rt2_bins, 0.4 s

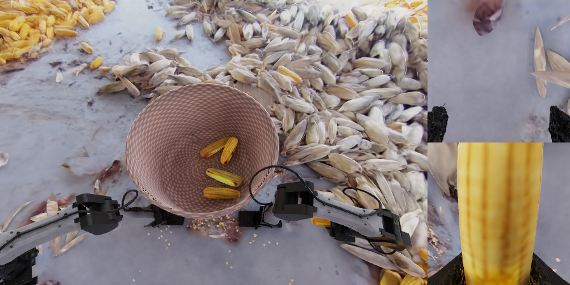R -26 -465 170, 24 4 -97, -97 11 -24, 42. L -201 571 242, -15 25 -96, 87 50 -1, 78. Camera -130 -38 954, 50 3 -86, 2 -100 -2

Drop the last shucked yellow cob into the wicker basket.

0 203 119 171 120 93 129 255 128 128 128 128 128 128 44
